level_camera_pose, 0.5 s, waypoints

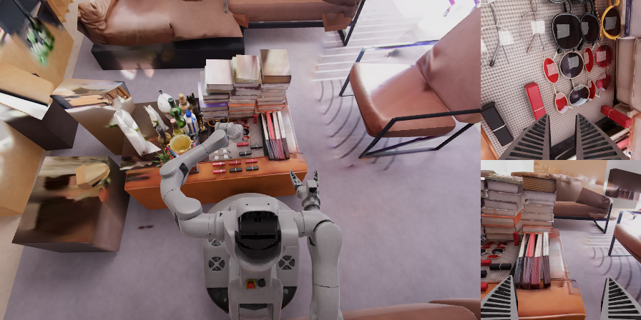R 309 1180 541, 2 36 93, 100 -4 0, 119. L -7 1292 837, 26 86 44, 7 -47 88, 34. Camera 1383, -1 89 46, 100 1 0
R577795385502536593600496500119 L498823459526586544507453588034

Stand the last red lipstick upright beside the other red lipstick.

R577795385502536593600496500118 L494832454532592523491478597036
